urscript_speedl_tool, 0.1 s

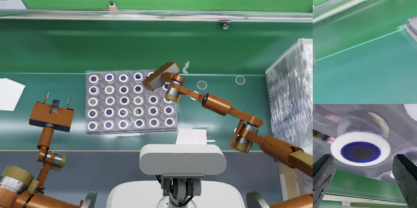R -3 1167 535, -37 82 43, -76 0 -65, 42. L -406 1095 393, 0 36 93, 94 33 -13, 84. Camera 1214, 2 95 32, 100 -2 0

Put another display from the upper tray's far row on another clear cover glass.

speedl(in_tool([-0.004, 0.007, -0.002, 0.00, 0.00, 0.00]), a=5) # right
rq_move(130) # right
speedl(in_tool([0.000, 0.000, 0.000, 0.00, 0.00, 0.00]), a=5) # left
rq_move(0) # left
